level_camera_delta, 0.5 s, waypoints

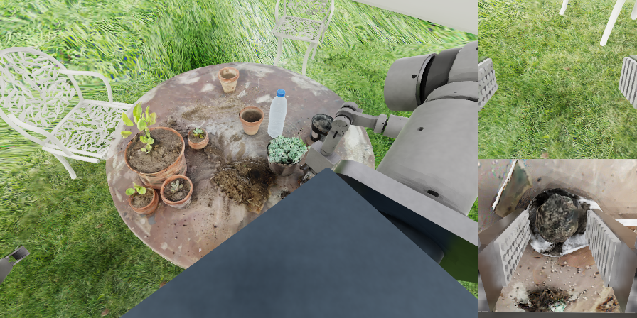R 292 784 441, 0 100 0, 62 0 -79, 41. L -723 775 159, -45 68 58, 80 1 61, 81. Base. Head -36 54. Camera 817, 1 82 57, 100 -1 0

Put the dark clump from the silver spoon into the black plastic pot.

R502507500500500500502 L500500500500500500500 B500500500 E500499
